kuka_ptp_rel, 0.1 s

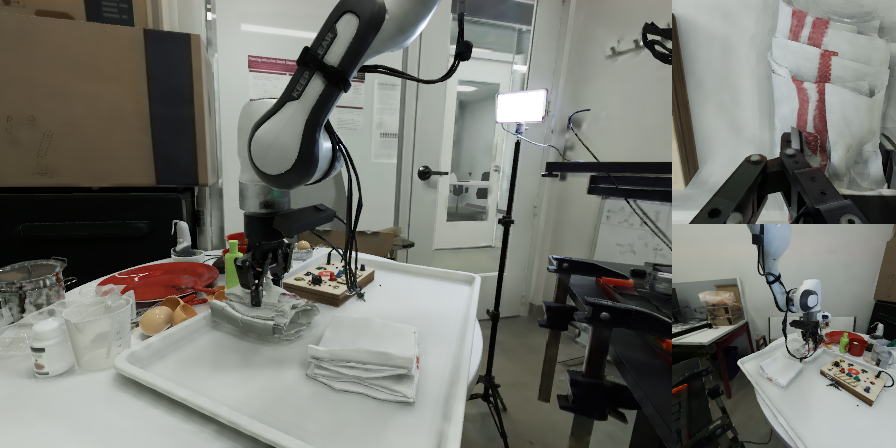R joints 3 58 -2 -91 -2 150 9, 675 26 55, 1 -2 -100, 7 100 -2, 49. Camera 329 489 303, 40 -90 -18, -91 -41 2

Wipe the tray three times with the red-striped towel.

PTP_REL {A1 -1.16, A2 -0.02, A3 0.01, A4 0.00, A5 0.02, A6 0.01, A7 -1.17}
GRIP(8.4)
